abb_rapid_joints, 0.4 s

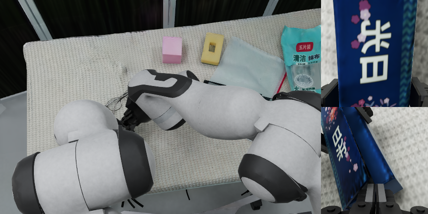R joints 45 33 -1 -115 91 145 -149, 423 252 52, -8 72 -69, 90 -24 -35, 1. L joints 12 15 -7 -153 -72 183 115, 402 369 25, 23 3 -97, -96 -12 -24, 53. Camera 44 170 1180, 35 -5 -93, -14 -99 0
T_ROB_R: MoveAbsJ [44.6,33.2,-1.3,-114.9,91.0,144.7,-148.7], vmax, fine, tool0;
T_ROB_R: g_MoveTo 1.4;
T_ROB_L: MoveAbsJ [11.9,14.8,-7.1,-152.6,-71.8,182.7,114.8], vmax, fine, tool0;
T_ROB_L: g_MoveTo 53.4;

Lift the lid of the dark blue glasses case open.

T_ROB_R: MoveAbsJ [45.3,31.6,-1.3,-116.5,89.6,145.3,-146.7], vmax, fine, tool0;
T_ROB_R: g_MoveTo 0.0;
T_ROB_L: MoveAbsJ [11.7,14.8,-7.0,-152.7,-71.6,182.5,114.6], vmax, fine, tool0;
T_ROB_L: g_MoveTo 13.5;
